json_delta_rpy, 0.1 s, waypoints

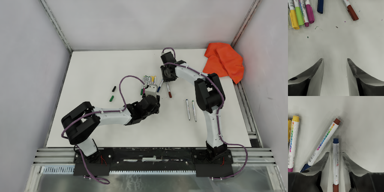R 465 -102 29, 49 9 -87, 18 -98 0, 21. L 274 -22 72, 74 -39 -54, -34 -92 21, 34. Camera -165 10 949, 49 3 -87, 1 -100 -3

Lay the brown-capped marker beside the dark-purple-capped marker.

{"right": {"position": {"x": -6.2, "y": -3.1, "z": -10.1}, "rotation": {"roll": -0.2, "pitch": 0.5, "yaw": -0.7}, "grip": 0.26}, "left": {"position": {"x": -0.1, "y": -0.4, "z": -0.2}, "rotation": {"roll": 0.4, "pitch": 0.0, "yaw": -0.1}, "grip": 0.40}}
